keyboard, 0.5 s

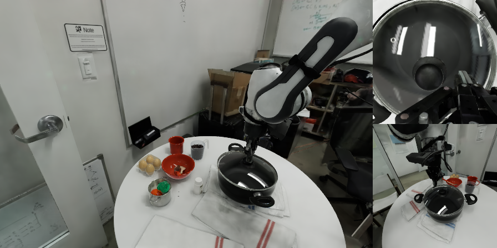R 246 438 554, 1 100 -5, -59 -4 -81, 0. Camera 631, 0 46 89, 100 -1 0

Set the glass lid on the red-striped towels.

> d10 f1 w24 i1 e1 j2 z53
